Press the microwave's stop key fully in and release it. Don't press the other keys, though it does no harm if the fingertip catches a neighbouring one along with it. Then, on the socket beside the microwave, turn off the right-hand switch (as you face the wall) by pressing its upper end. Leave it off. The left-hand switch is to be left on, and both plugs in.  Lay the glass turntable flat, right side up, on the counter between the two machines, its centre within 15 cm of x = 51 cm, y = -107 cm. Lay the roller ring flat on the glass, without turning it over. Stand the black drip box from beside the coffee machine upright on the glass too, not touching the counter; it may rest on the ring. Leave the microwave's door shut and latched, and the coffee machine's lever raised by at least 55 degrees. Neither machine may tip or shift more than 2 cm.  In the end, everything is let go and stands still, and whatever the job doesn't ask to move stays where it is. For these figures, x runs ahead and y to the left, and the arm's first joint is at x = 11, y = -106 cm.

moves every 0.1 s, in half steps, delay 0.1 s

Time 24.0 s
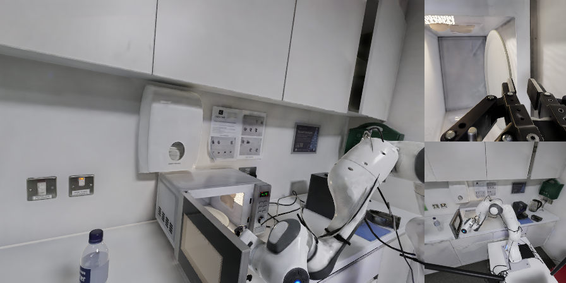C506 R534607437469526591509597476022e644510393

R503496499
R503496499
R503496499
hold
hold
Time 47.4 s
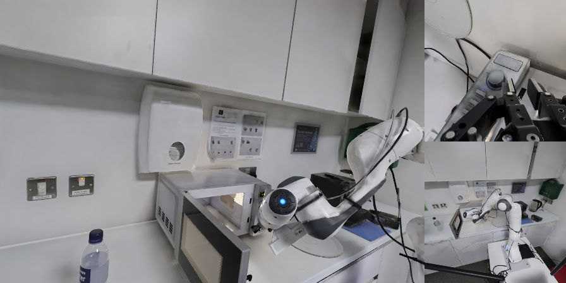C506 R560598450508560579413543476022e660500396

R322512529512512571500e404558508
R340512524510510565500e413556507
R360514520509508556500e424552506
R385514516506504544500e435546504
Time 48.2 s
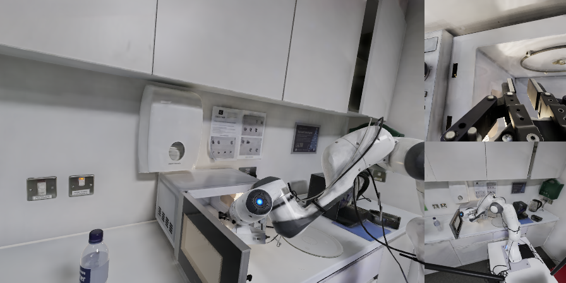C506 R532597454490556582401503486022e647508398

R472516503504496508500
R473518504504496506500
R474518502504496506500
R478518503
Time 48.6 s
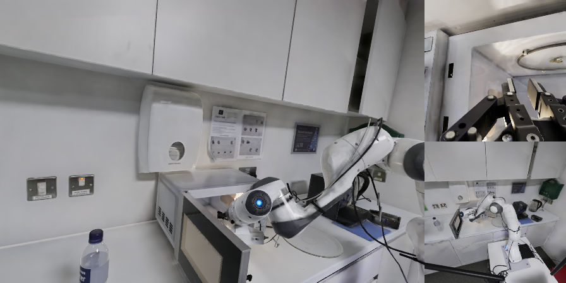C506 R531597455489555583401502486022e646509398

R485512501
R491506501
R496498501
R499496502
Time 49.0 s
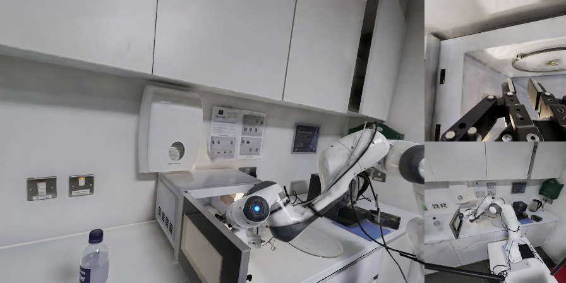C506 R528600455487554583401500485022e644510398

R502496501
R504498501
R504500501
R504500501
R504500499
R504500499
R504500499
R504500499
R497510527498504499507
R492518554498506499507
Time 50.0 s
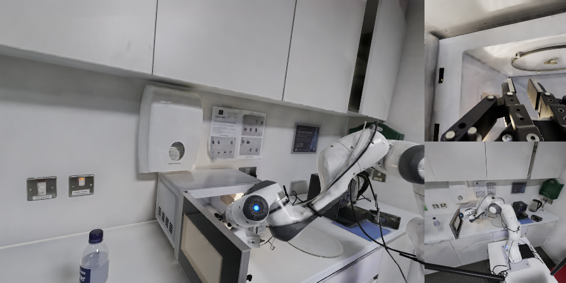C506 R528599455487554583401500485023e643511398

R485528577498510499505
R480526565498508499500
R473530569501508498500
R469532568501508498500
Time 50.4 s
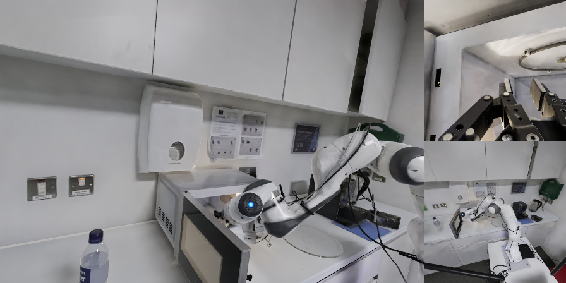C506 R528602466491554583401499490029e640513401

R468532571499508497500
R470528557499506497500
R473528550499506497500
R476528540497506497500
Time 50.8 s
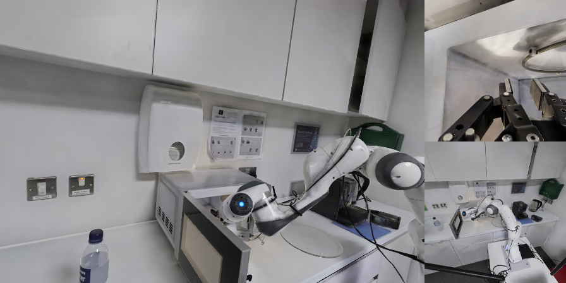C506 R526605475493554584400499493029e637518404

R476526534497504497500
R480522523
R484524516
R486526510
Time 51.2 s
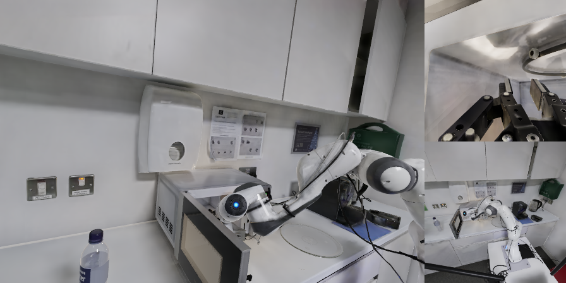C506 R524608480495553585400499494029e634521406

R489526507
R490524505
R491524503
R491524501
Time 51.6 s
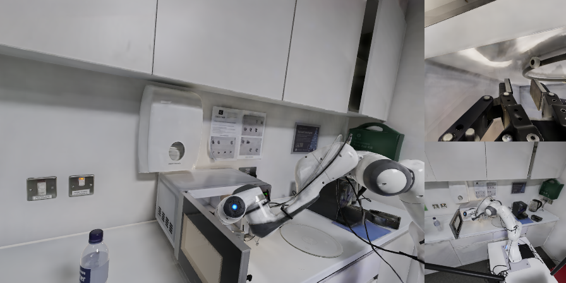C506 R524611482495553584400500494029e632523407

R492524499
R492520499
R492514499
R492510499
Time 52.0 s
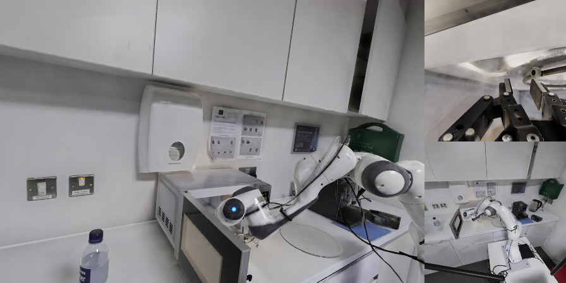C506 R524613482495554584400500494029e632524407

R492506499
R492506499
R494506500
R496506499
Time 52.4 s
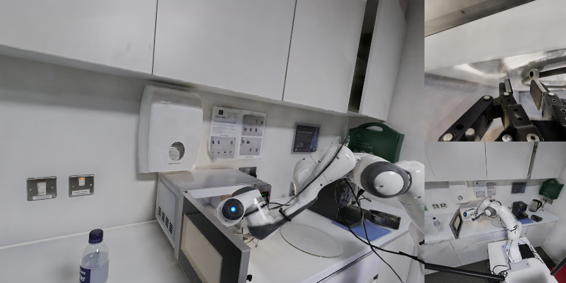C506 R523614482495554584400500494029e631525407

R496504499
hold
hold
R501502496
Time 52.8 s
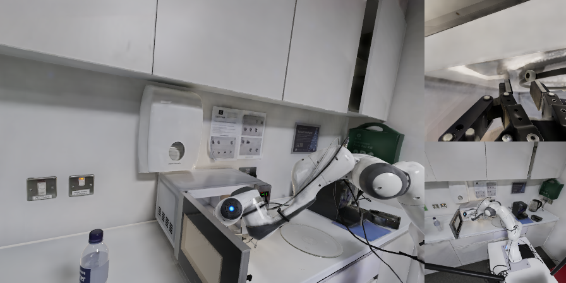C506 R522614482496555584400500495029e631525407

R503502497
R503502499
R503502499
R503502499
R503502499
R503502499
R503502499500502500471
R503502499500502500471
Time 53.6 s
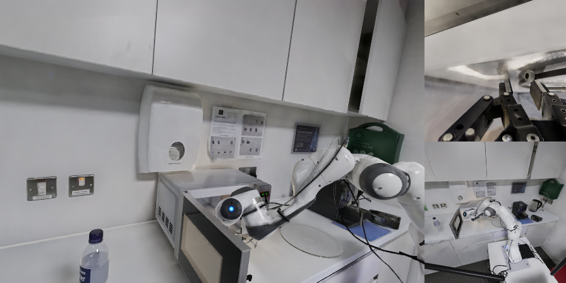C506 R522614482496555584400500495028e630526407

R503502499500500500474
R503502499500500500483
R502502501500500500492
R502502501500500500492
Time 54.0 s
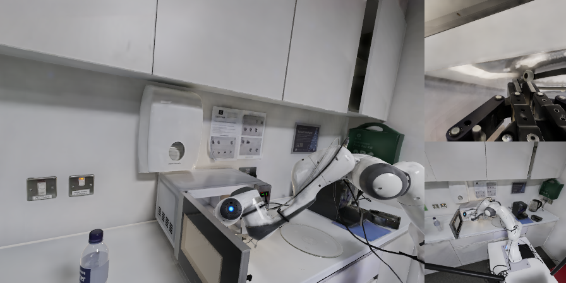C506 R522614482496555584400500495008e630526407

R502502501500500500492
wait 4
R504486495
R506472489
R507458485
R508442482
R511444485
R515450488
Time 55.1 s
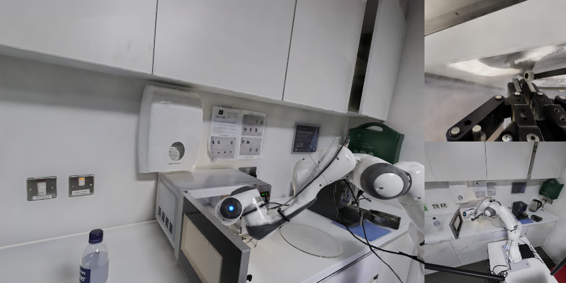C506 R522612480495555584400500495008e631525406

R515460492
R516468495
R515472494
R513474494
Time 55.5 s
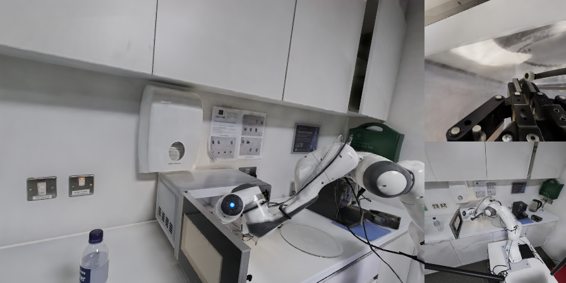C506 R522609480496555584400500495008e632523406

R508482494
R505490497
hold
hold
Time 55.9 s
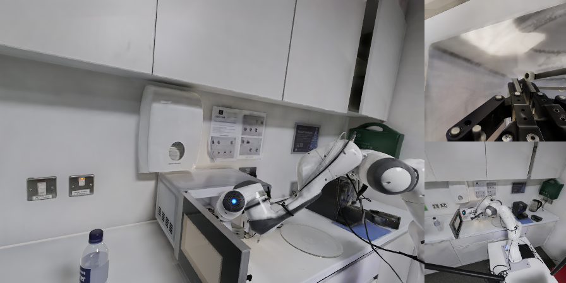C506 R524606479496555584400500495008e634521405

R497504501
R497504503
R495502503
R495502503
R495502503
R495502503
R495502503
R495502503
R512498477
R527494452
R543490428
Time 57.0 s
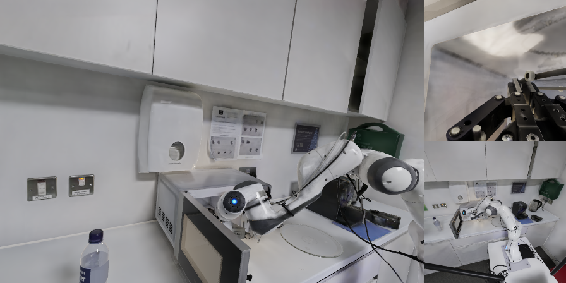C506 R524607477496555583400501495008e634520405

R546484433
R556478428
R563476426
R571476421
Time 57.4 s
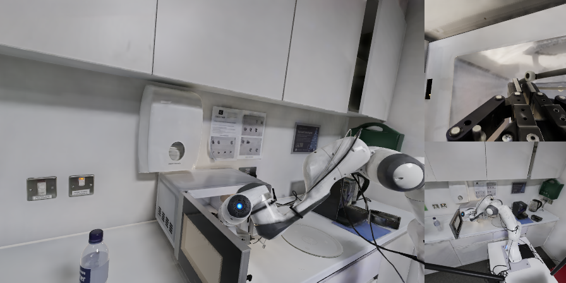C506 R528606467496555583400502494008e638516401

R562480436
R564478435
R570480435
R577480429501504504492
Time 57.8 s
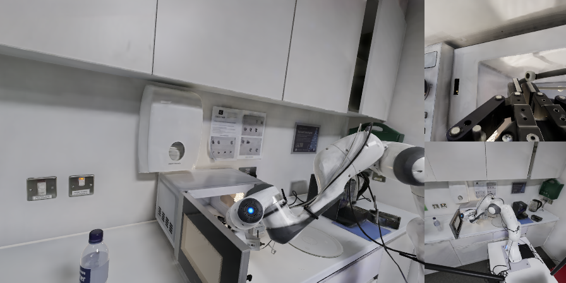C506 R534604458496555583400502494008e642512398

R567482440
R570480441501506504492
R577482441501506504492
R586482438501508504492
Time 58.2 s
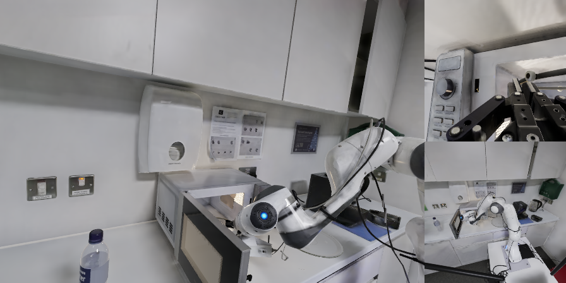C506 R542603449497555583400502495008e648507396

R574484449501506504492
R578484450501508504492
R584484450501510504492
R592484446501510504492
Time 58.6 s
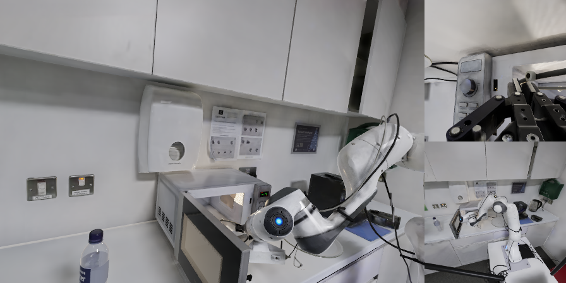C506 R552601440500555584400503499008e655503393

R578484457503508505492
R582484462503510505492
R590484465502512507492
R599486464500514506492
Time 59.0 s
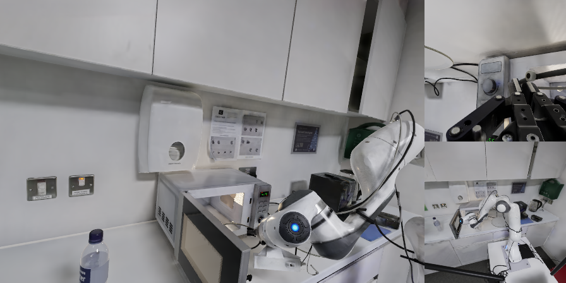C506 R561600434503554584400503502008e660500392

R584486471500512506492
R587486479500512506492
R596486486502516507492
R607488490503518505492
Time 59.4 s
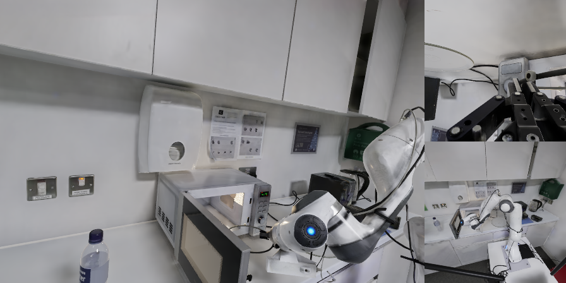C506 R572599429508555583400503508008e666497391

R587490491502516507492
R589490498502516507492
R595492505502520507492
R606492510502522507492
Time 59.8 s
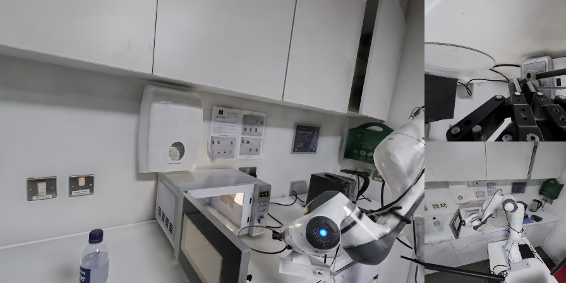C506 R585598428516554582402503517008e673495391

R587494510500518506492
R589494513500518506492
R593496519502520507492
R604498524502524507492
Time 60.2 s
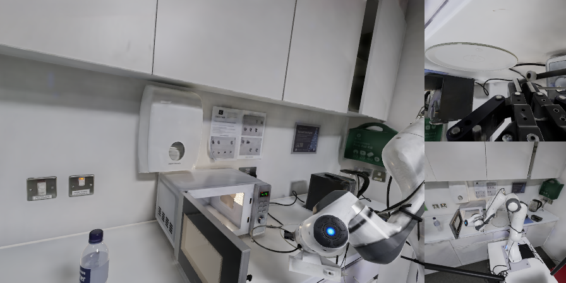C506 R596598429523554581403503525008e678494392

R585500524502520507492
R585504531500520506492
R587508538499520508492
R595512545499522508492
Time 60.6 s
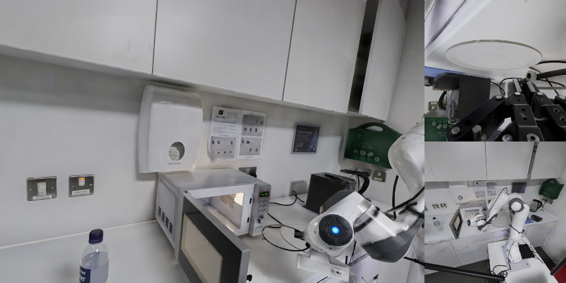C506 R608599432530553579406503534008e684493393

R580508538501518509492
R577514541499518508492
R578518545499518508492
R581526553499522508492
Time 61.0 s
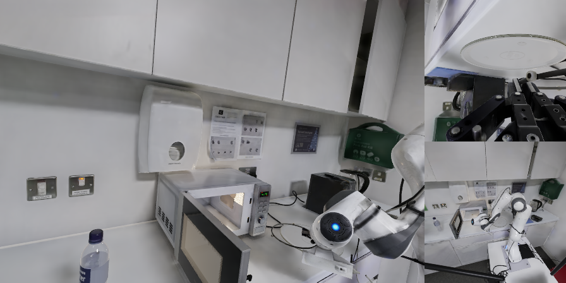C506 R620600438538553576410503543008e690492394

R565524545499518508492
R562528548499516508493
R561532552499514510492
R566536562501516511493
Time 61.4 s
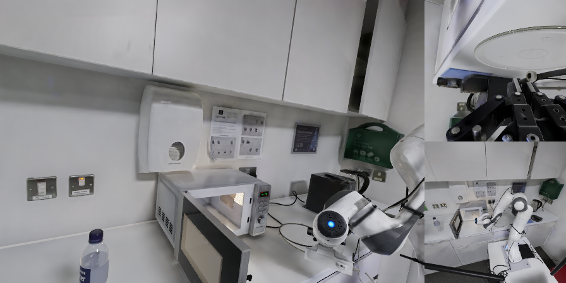C506 R629603444545553572414504550008e692492395

R551528555501512511493
R552528558503510509493
R554530560503510509493
R559532564503512509493
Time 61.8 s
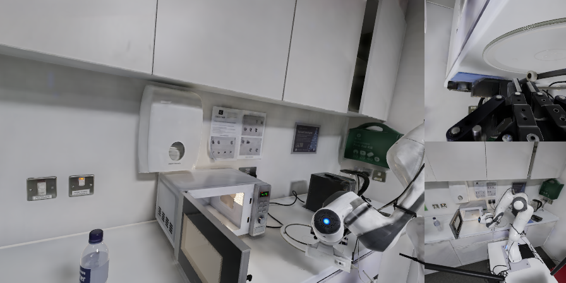C506 R638607451551553568418504557008e694492397

R549528555503510509493
R543528548503508509493
R535528541503506509493
R531528540503504509493
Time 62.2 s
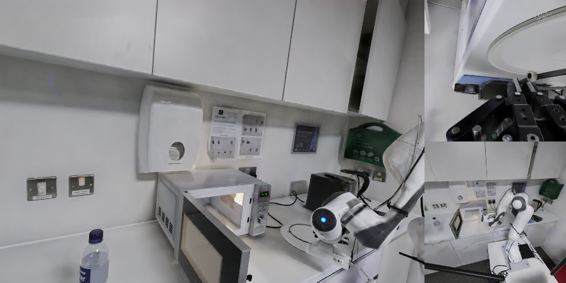C506 R646611458555553564423504563008e694492398

R523522533503502509493
R515526524504500508493
R507530517504500508493
R503532516504500508493
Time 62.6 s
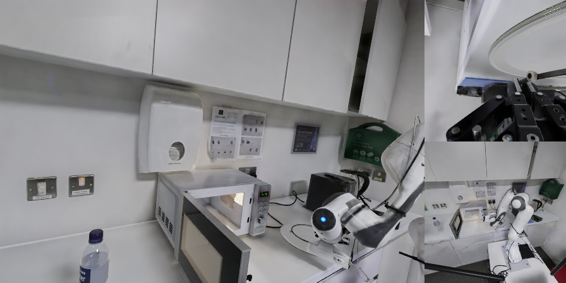C506 R649613461556554563424504565008e694492399

R501528515504500506493
R501528517504498506493
R499528515504498506493
R499530515504498506493
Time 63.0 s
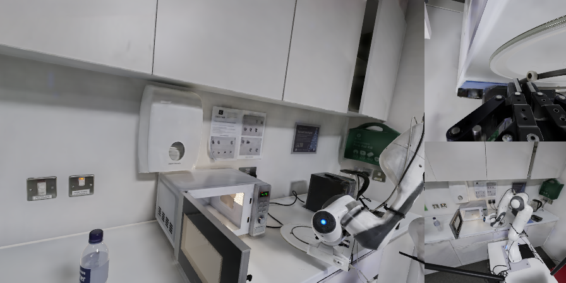C506 R650616461556554563424503565008e692492399

R499532515504498506493
R499528515504498506493
R499522515503498505493
R499516515503498505493
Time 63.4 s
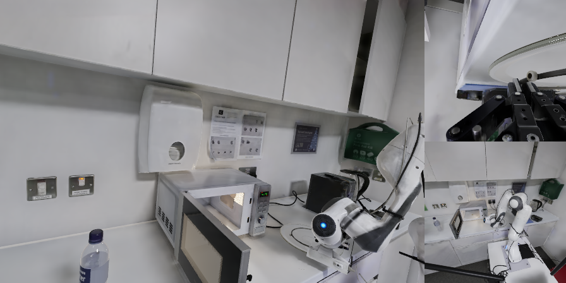C506 R650618461556554563424503565008e690492399

R499514515503498505493
R497512514504498506493
R497512514504498506493
R500510513
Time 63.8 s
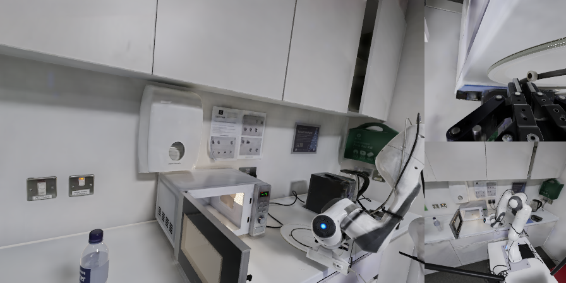C506 R649619462555554564423502564008e689492400

R502508507
R501504503
hold
hold
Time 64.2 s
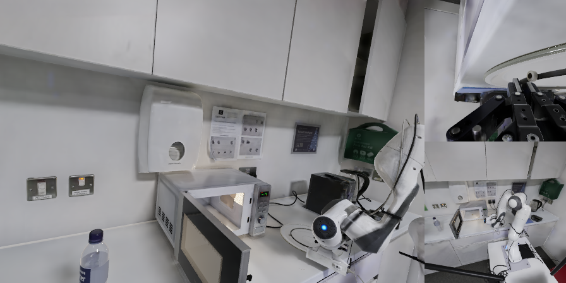C506 R650620463554554564423500564008e688492400

hold
hold
R500498500500500500517
R500498500500500500517
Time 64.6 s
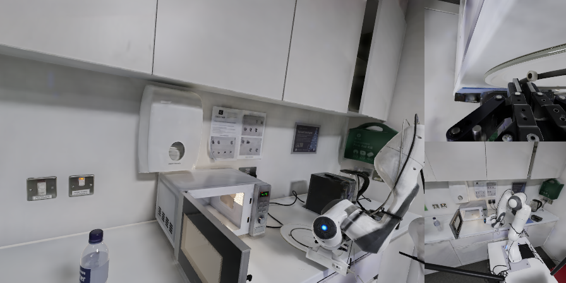C506 R650620463554554564423500564008e688492400

R500498500500500500516
R500498500500500500508
hold
hold
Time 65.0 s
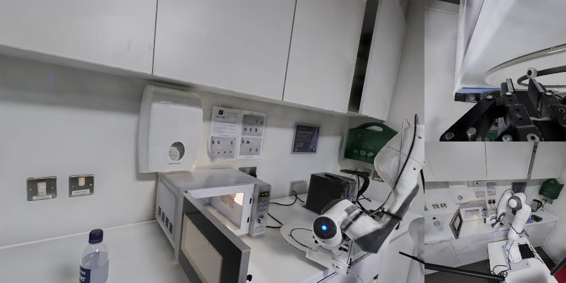C506 R650620463554554565423500564024e689492400

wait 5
R498452499497500503500
R497406501494500504500
R494364504486500510514
R495342503475500517514
R497336497467502523524
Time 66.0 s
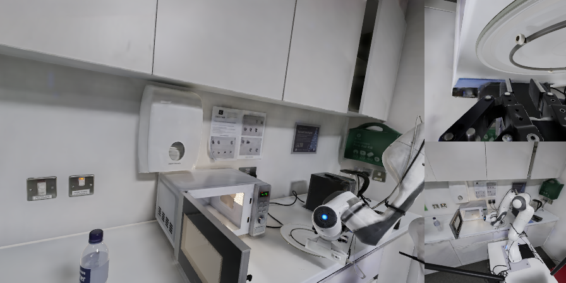C506 R647606465552557564423498564035e702493398

R501338496462502525516
R502342494459500526525
R500348494459500526519
R501396490466500518511
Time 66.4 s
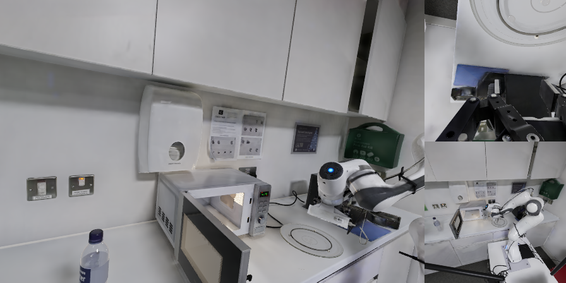C506 R646584467544570556424497565057e723497395

R503444486476498509500
R501486484483498501500
R500506481487500496500
R500510481489500494500
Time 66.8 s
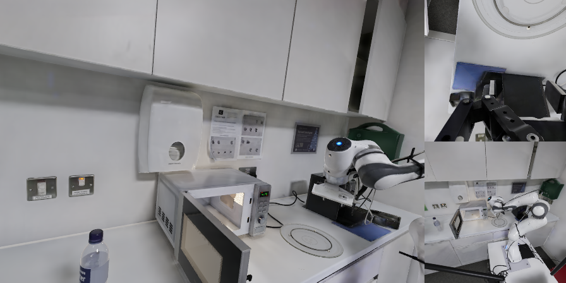C506 R646573468538577551423495564064e732500394

R499508483489500494500
R498506487491500495500
R498502493495500496500
R497498497
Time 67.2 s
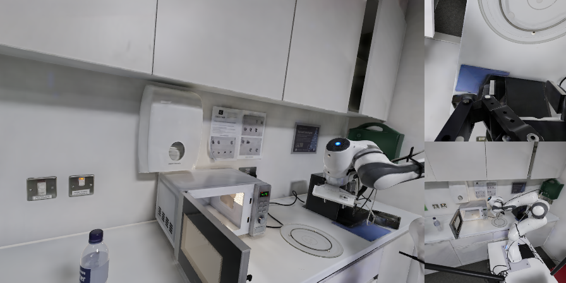C506 R647575466539579548423499564064e732500394

R496496499
R496496499
hold
hold
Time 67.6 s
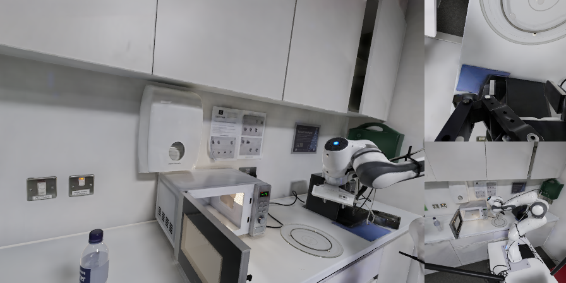C506 R646575466540579547423500564064e731500395

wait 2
R504502501499504502500e501500496
R508506503496510507500e499500489
R514512509489520513500e496498480
R521518518482532523500e492496468
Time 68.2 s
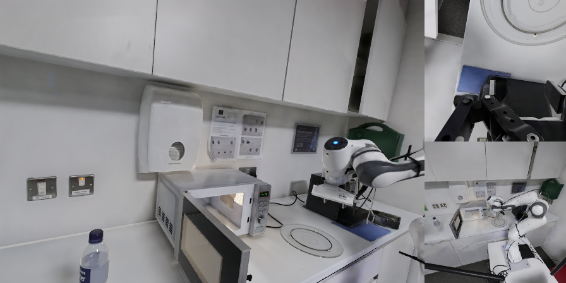C506 R647575465540580544425501566064e730500393

R524524529478546533500e485494457
R524524542477556543500e475492449
R526520555476566551500e468490445
R526510572480576561500e460490442
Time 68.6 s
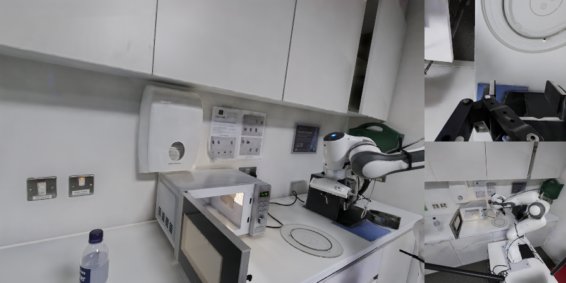C506 R651577467535590526441500581064e729499388

R531496591484584566500e451488444
R541480611489592570500e446488448
R558466629497596571500e440488452
R582452646504600571500e437488460
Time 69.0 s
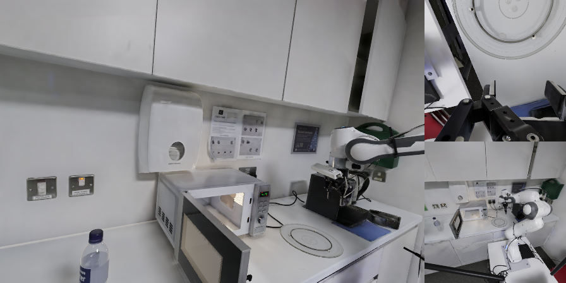C506 R657575481504600505486495599064e722498379

R608440655511604569500e436488466
R636430655516604565500e437490475
R661422649522602560500e439490481
R681420635524598554500e443492487
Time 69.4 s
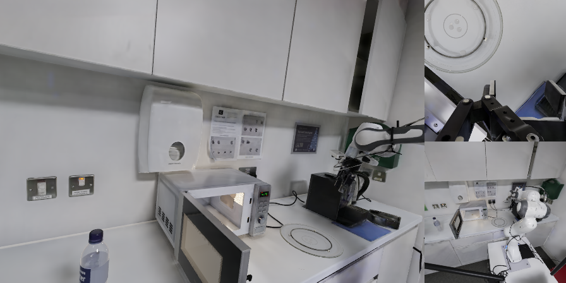C506 R675565504473595517539494592064e714497374

R689424614525592546500e449492494
R687432590523582539500e456492498
R669442567521570530500e463494502
R638456548516558522500e472494503
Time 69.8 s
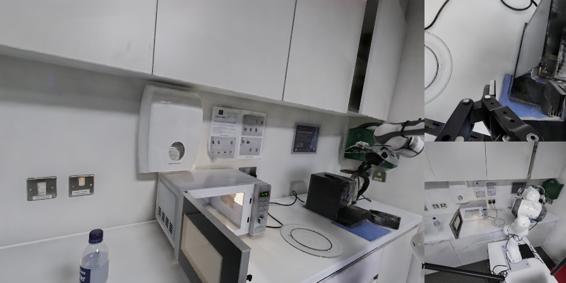C506 R700554517464585540571497570064e708496372

R595472532510540514500e480496504
R552488520506526508500e488498504
R527498513503516505500
R514502509501512504500
